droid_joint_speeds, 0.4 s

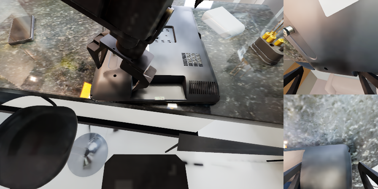R joints -93 9 109 -44 -107 -37 63, 794 -141 40, 31 -12 -94, -7 -99 11, 100. L joints 108 -9 -112 121 123 79 -75, 420 87 51, -8 41 -91, -43 -83 -34, 100. Torso joints 44. Base. Camera 218 24 308, 50 0 -87, 0 -100 0

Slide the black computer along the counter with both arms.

[0.00, 0.01, 0.00, -0.03, -0.01, -0.07, -0.01, 0.01, 0.01, -0.04, -0.01, 0.02, -0.01, 0.00, 0.02, 0.01, 0.000, 0.000, 0.000, 0.001]
